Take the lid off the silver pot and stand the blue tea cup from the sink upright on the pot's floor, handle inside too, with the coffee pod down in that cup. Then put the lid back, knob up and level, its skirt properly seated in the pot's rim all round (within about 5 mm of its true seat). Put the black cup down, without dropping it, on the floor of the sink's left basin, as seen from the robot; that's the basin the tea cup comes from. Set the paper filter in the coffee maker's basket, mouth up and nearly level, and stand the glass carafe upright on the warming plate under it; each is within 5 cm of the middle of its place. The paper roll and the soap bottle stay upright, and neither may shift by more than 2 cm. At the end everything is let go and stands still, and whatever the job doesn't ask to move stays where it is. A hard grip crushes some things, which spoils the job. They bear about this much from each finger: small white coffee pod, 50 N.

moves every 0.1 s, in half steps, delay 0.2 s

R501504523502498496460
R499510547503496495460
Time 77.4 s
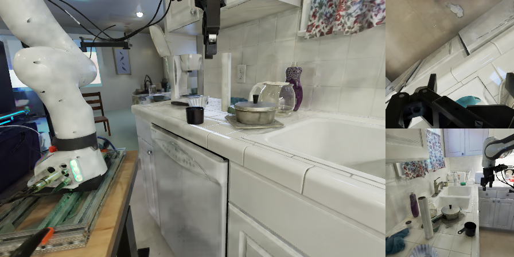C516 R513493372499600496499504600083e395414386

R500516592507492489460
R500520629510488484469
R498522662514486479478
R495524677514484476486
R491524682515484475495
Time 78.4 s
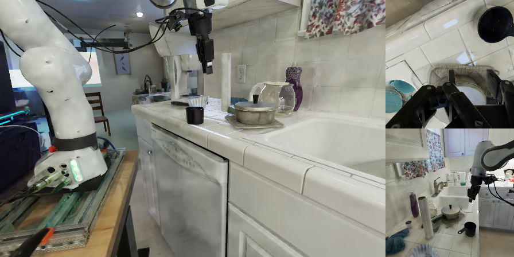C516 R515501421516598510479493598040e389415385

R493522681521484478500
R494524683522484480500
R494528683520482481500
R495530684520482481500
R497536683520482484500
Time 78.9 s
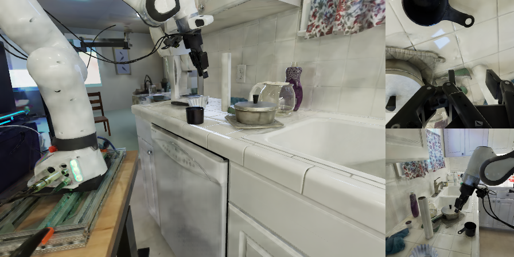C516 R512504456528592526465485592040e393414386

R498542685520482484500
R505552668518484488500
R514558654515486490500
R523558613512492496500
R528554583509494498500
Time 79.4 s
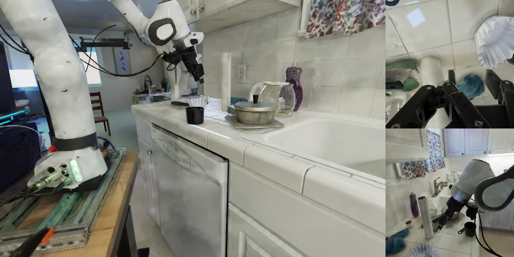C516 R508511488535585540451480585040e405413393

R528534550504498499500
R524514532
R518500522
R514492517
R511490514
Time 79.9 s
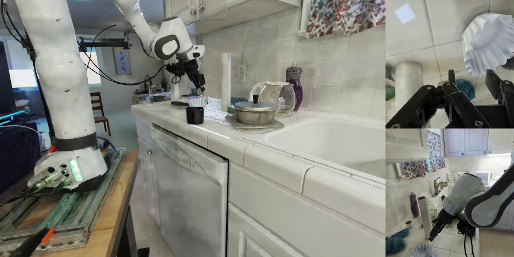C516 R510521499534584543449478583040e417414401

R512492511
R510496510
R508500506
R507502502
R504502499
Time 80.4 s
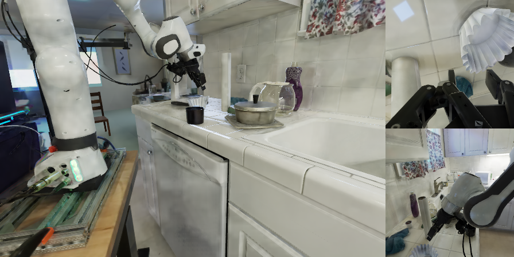C516 R511519500535583544448478582040e418414402

hold
hold
hold
hold
hold
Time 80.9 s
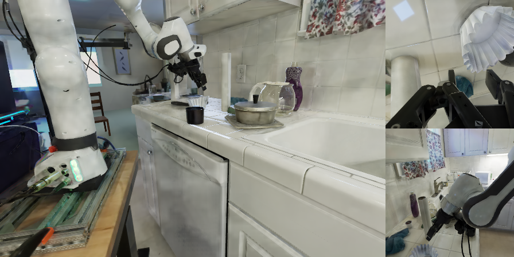C516 R512520501535583544448478582040e419414403

R503522507
R510546515
R513568523
R517582530
R517574530
R514560530
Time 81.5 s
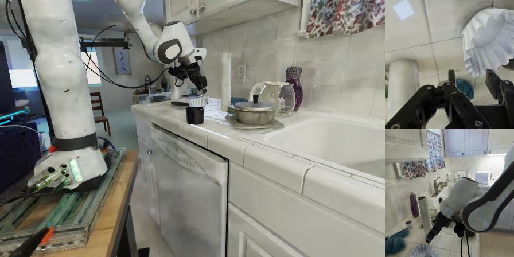C516 R513525502535583544447479582040e423415405

R512536521
R507518515
R505504509
R502498506
R498498504503502500460
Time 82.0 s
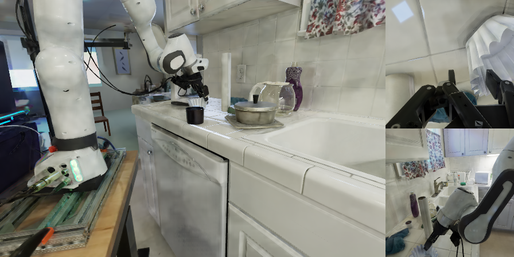C516 R515534505535583544447478582040e431419410

R498500504501502502460
R497502503501502502463
R497502503501502502472
R498502501501502502481
R500502500501502502489
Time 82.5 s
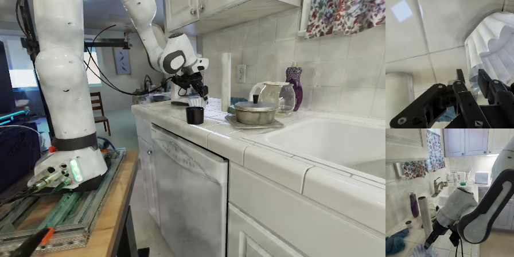C516 R515534506535583544447478582015e431419410

hold
hold
hold
hold
hold
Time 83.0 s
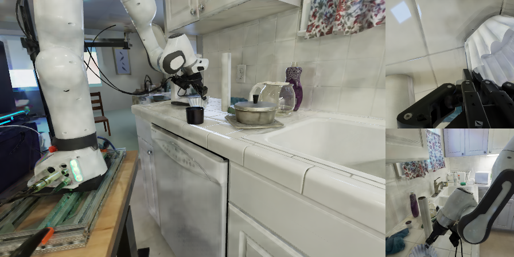C516 R515534506535583544449477583002e431419411

R500480500
R500460500
R497424500
R493394498
R479354494497506503498
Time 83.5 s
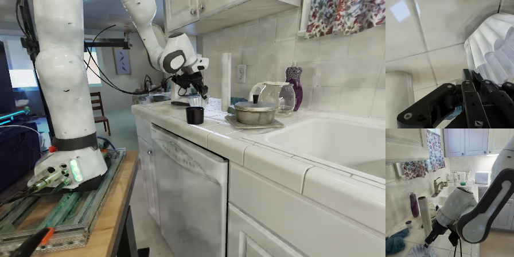C516 R516532507535582545449476583002e430418410

R468326492495512504498
R452312485495516504498
R440310474494520502498
R428316468493520503498
R421324466491520502498
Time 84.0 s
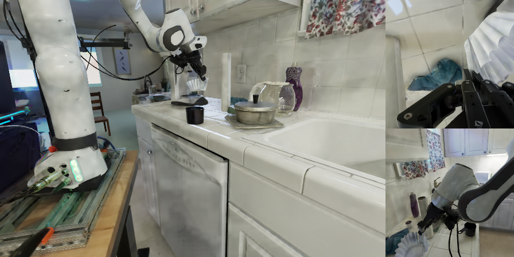C516 R513505511537581546452475584002e418414402

R420328472491518502498
R424332477490518500498
R437348495490518500498
R449364513490518500498
R472398538490518500498
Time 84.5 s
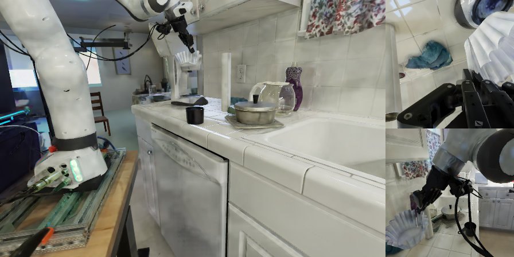C516 R499470511540581543458474587002e400413392

R494424559490518500498
R519454593490516500498
R536474623491516502498
R553498638493514503498
R561512641494514505498
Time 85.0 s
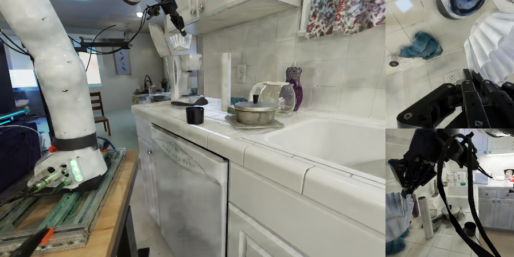C516 R490451523543581540463476590002e401414395

R561524613497512505498
R555530584497512505498
R544542547495510504498
R528550521496510501498
R518552506494508499498
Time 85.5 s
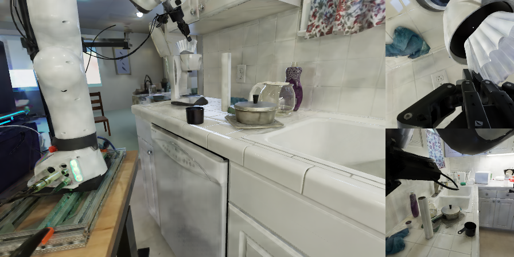C516 R498456546543582538466475591002e422417410

R513550500495506497498
R510544497496506495498
R511544494498506494498
R509540492498506494498
R508534491499506493498
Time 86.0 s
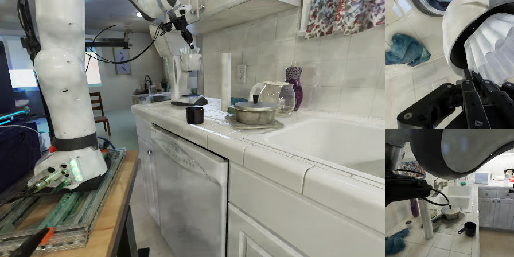C516 R500466549541584536468476592002e428419415

R508522488499506493498
R510512487498506494498
R510504484498506494498
R510502484498506494498
R510500484498506494498
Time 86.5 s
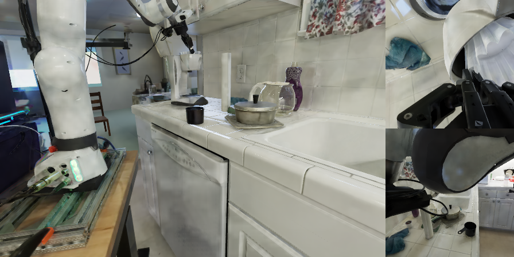C516 R500471550541584537468476592002e429420415

R510500484498506494498
R507502487498504494498
R504502486498504494498
R501500489
R498498491
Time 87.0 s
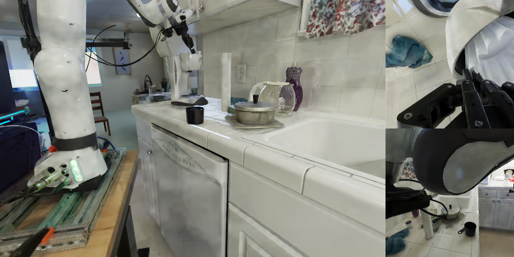C516 R502471549543583535469477592002e429419415

R498496494
R497496497
hold
hold
hold
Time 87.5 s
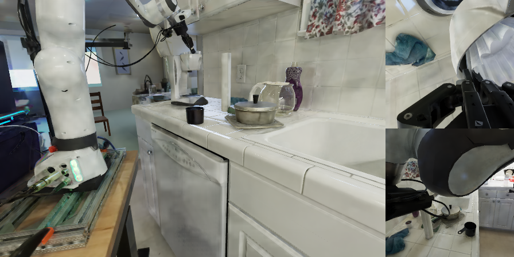C516 R502471548545582534470478593002e428419414

hold
hold
R500500503501498502517
R500500503501498502517
R500500503500498503515
R500502500500500503506
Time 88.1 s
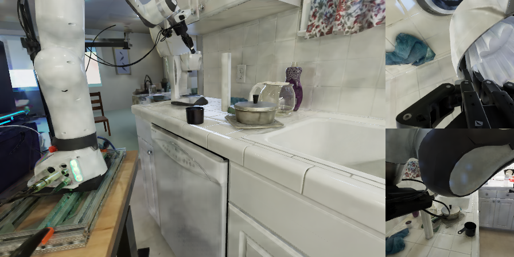C516 R501471548545582535470478593008e428419414

R495482494500500503540
R489462486500500503540
R491448466499502506540
R495440447498506507534
R517446406497514513526
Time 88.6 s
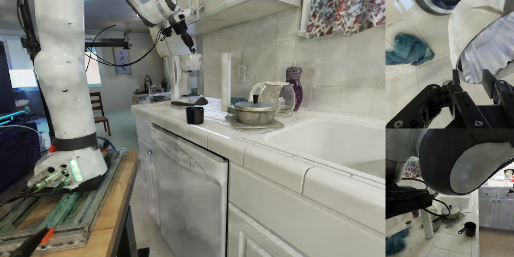C516 R501469548545582536470476592034e427418413

R531456374497520518518
R553476343499528524510
R565492326501532527500
R572510323504534530500
R575522326505534532500
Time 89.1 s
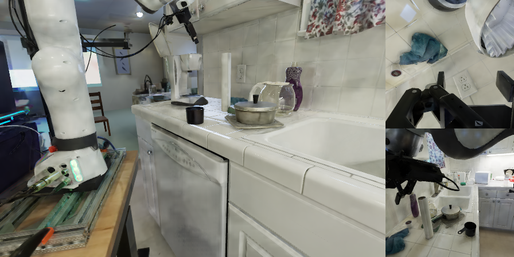C516 R508459532541585533485470594065e420415407

R580534335511532532500
R583542345514532533500
R587552354515532531500
R591558364518530532500
R595568379521530532500
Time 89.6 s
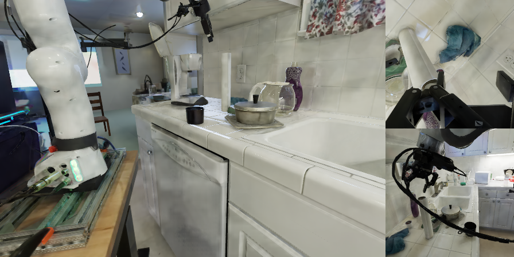C516 R527463500533589532515462591065e416414400

R601576392524530532500
R609592412525530531500
R614606428527530530500
R614618453524526527500
R612624473520524525500
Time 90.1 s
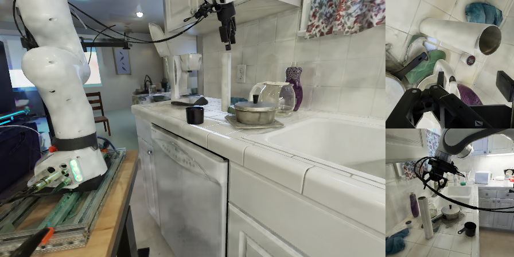C516 R546476475524590537544456578065e423415398

R601614498518516522500
R595602515515512519500
R587582527511508514500
R583568533509506511500
R574550537508504506500
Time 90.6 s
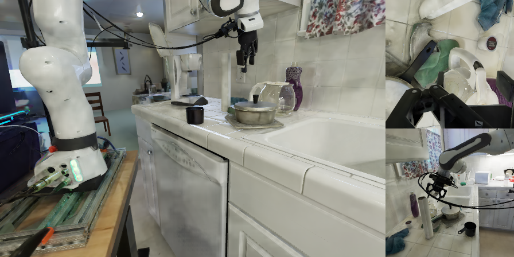C516 R563500467517589543562457566064e440420399

R567538538508502506500
R549520532507502505500
R534506529505502503500
R522498524
R513492523
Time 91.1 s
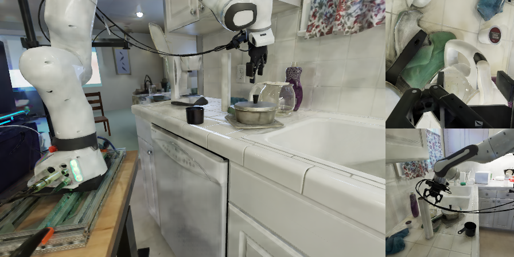C516 R572510470515589544565458563064e452426402

R511492520
R510496518
R507498515
R504502512
R501502507
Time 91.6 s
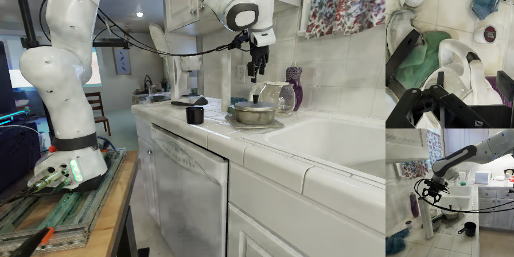C516 R574509472516588545565457562064e454427402

hold
R496498498
R495498497
R496498495
R496498495
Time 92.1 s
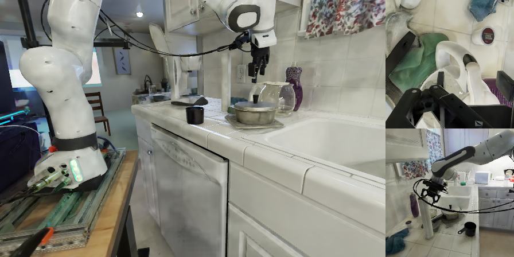C516 R575509473515588546565457562064e455429403

R496498495
R496498495
R497498497
R497498497
R497498497
R496498498
R496498498
R497498500
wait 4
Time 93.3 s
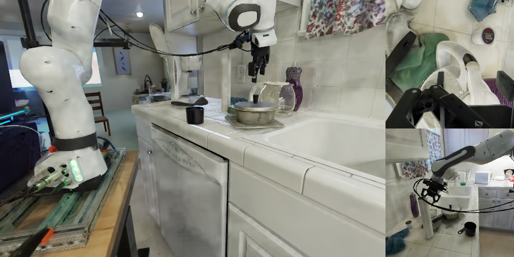C516 R575509473514588546565457562064e456429403

hold
R502516506497498505500
R507532512493496511500
R517544517488494517500
R532554523484494521500
R540556527481494521500
R544556529477494519500
R544550526474494519500
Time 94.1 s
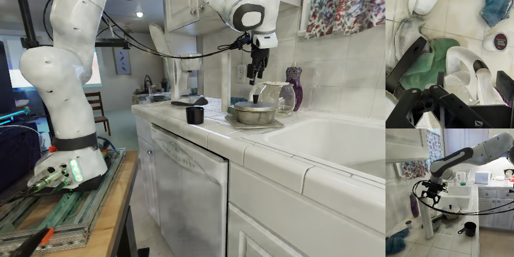C516 R573513473504591542567467566064e459432404

R542542523473494517500
R538542515473494514500
R537546511473496511500
R536548509479498506500
R533548506484500503500
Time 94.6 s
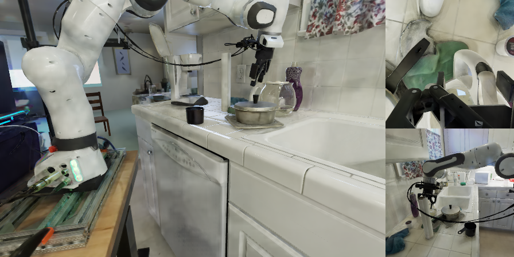C516 R574515476490595530566484573065e470444409

R529544504489500499500
R524538501490500498500
R521530501490500498460
R518522503492500496460
R516514507495500497460
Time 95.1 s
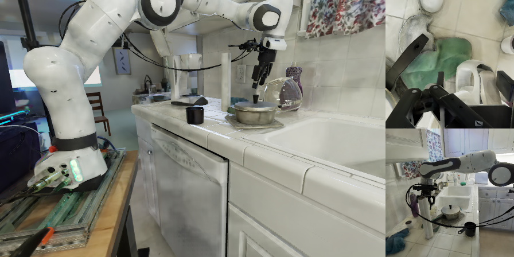C516 R576519476486596525566490574063e475452412

R512510506496500498460
R507514499496500498460
R503516497497500500465
R502520496496500501473
R503516495497500500482
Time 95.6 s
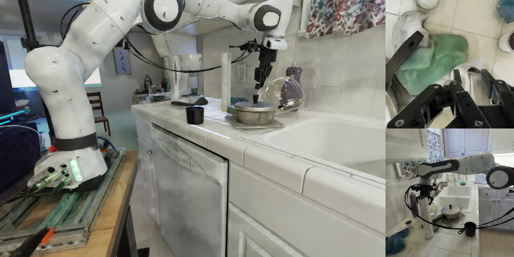C516 R578519478488596524566490574023e476455414

R506510495497500500490
R507502499
R507490502
R507482505
R508478506
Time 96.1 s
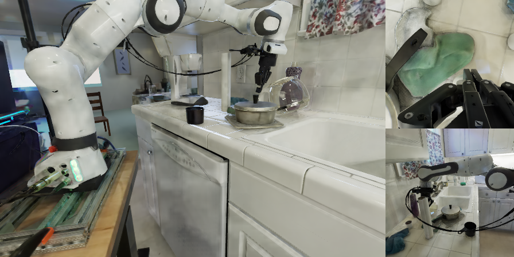C516 R577524477486597522566493575000e477456415

R505480506
R502486506
R500494503
hold
hold
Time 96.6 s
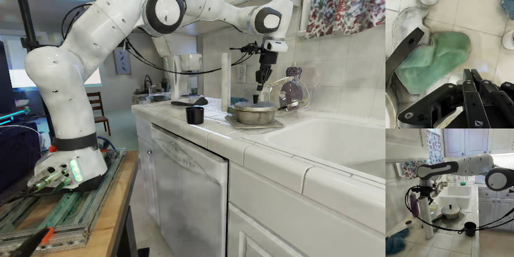C516 R579521477487597522566491575000e477457415

hold
R499498498503502497500
R500496497506502495500
R503492497511504491500
R502488496514504489500
R499486493518502488500
R500484490520500486500
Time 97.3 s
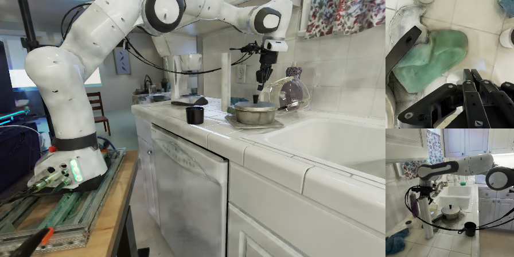C516 R580521477490597523567489574000e476455414

R497484487523496484500
R494484489523492481500
R490484490522486480500
R487484493521480478500
R485486494518474478540
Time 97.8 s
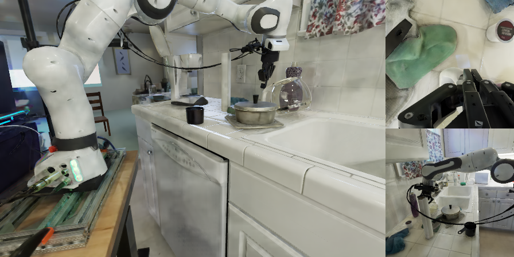C516 R583518476499595532566476572000e472447410

R483488495516470479540
R485492497512470480540
R486494499510470481540
R487496500509478485540
R487496503507486489540
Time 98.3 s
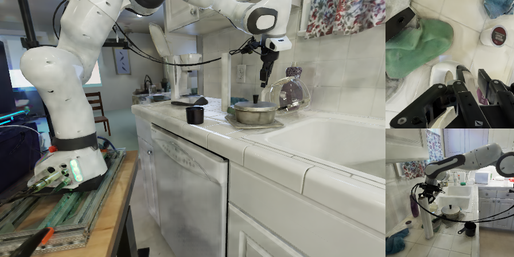C516 R583516475504592539551465578023e469442407

R488498502506492492540
R488496502508494494539
R490498500506496495531
R492498499506496495523
R490500498505498496515
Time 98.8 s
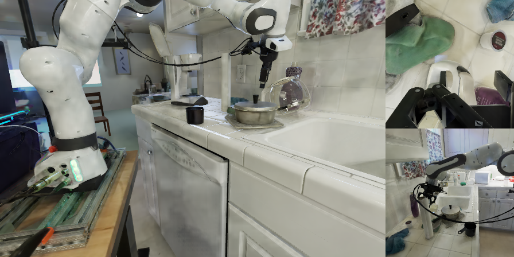C516 R582516475504591540545462581064e468441406

R489504499503498497507
R490506500
R493506501
R498504501
hold
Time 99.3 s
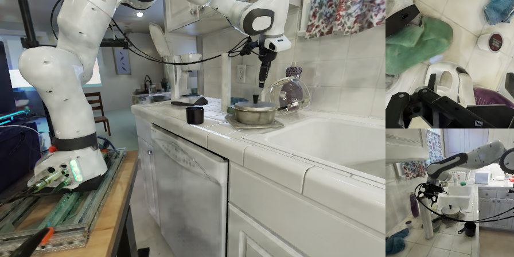C516 R581515475506590543542459581083e466438404

R506500501
R506498501
R506498501
R504498502
R504498502
R504498502
R504498502
R504498502
R504502502498502501500
R505506503495504504500
R507512502494508505500
R507516502489510506500
R510522502486514509500
R511526501482516510500
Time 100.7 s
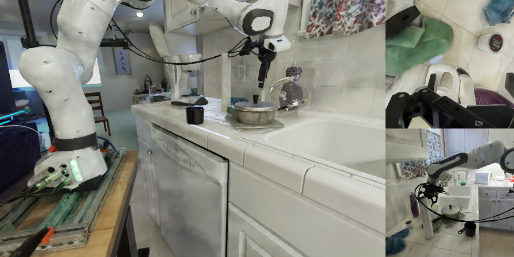C516 R581515475506590543543459580083e466438405

R511530501480516511500
R512530498479516512500
R513530497479518512500
R515528496478518510500
R516526495478518510500
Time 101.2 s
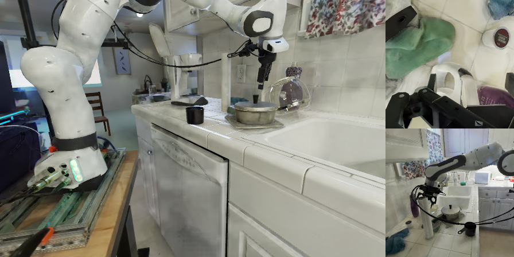C516 R582518476506593537551466579083e468441407

R515526493478518510500
R516524492476518509500
R516524492476518509500
R516522492478518508500
R518520493478516508500
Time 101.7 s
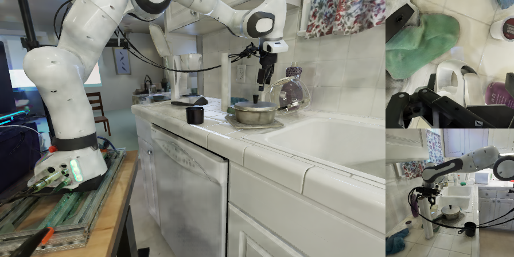C516 R584522476504596528559475577083e470445411

R516518492479516506500
R516516492482514507500
R512512493484512505500
R509510492487508503500
R506508492488506502500
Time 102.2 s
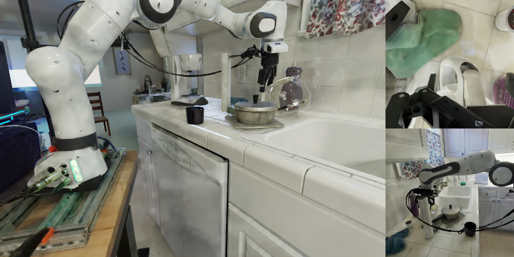C516 R586524475503598521565483574083e473451414

R502508493490506503500
R502508493490506503500
R503506497491504502500
R504504499494502499500
hold
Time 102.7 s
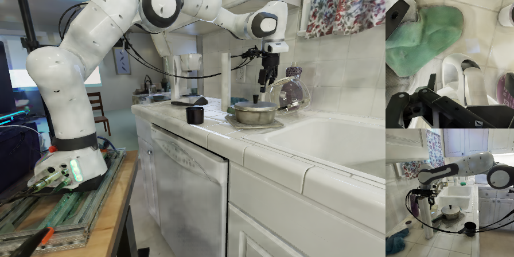C516 R586524474502599517567486573083e474453415

hold
R500498497
R497496497
hold
hold
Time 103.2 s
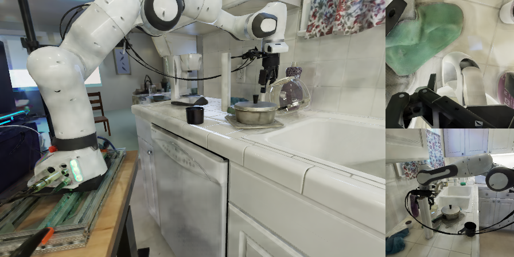C516 R587525474502599515567487573083e475455417

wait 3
R497498500501500502460
R497498500501500502460
R497498500501500502460
R497498500501500502460
R497498500501500502460
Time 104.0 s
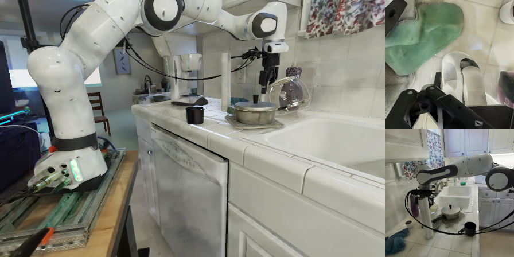C516 R587525474502599515567488573066e475455417

R497498500501500502460
R497498500500500500460
R498498501502500499463
R500498503502500499467
R500498503502500499467
